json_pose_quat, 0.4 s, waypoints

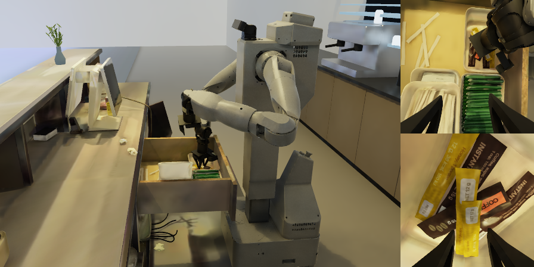R 348 90 -146, 2 -11 -99, 84 53 -4, 37. L 420 227 99, -6 -46 -89, -100 -4 9, 54. Camera 550 1857 689, -10 -93 -34, -99 11 0
{"right": {"position": [0.348, 0.090, -0.146], "rotation": [0.037, 0.481, 0.875, -0.042], "gripper": 0.037}, "left": {"position": [0.420, 0.227, 0.099], "rotation": [0.192, 0.707, -0.666, 0.140], "gripper": 0.054}}

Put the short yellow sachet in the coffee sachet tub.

{"right": {"position": [0.348, 0.090, -0.128], "rotation": [0.030, 0.485, 0.873, -0.038], "gripper": 0.041}, "left": {"position": [0.418, 0.226, 0.098], "rotation": [0.191, 0.707, -0.667, 0.139], "gripper": 0.055}}
